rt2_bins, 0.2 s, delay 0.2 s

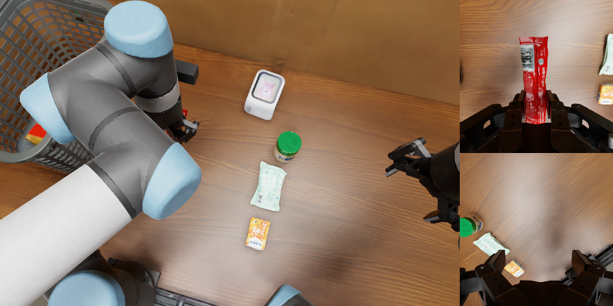R 325 -246 325, -3 1 -100, -67 -74 1, 85. L 340 210 252, -10 3 -99, -1 -100 -3, 25. Camera 141 24 820, 33 9 -94, 26 -97 0

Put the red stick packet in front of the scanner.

0 128 128 128 128 128 128 0 119 91 105 127 127 130 255
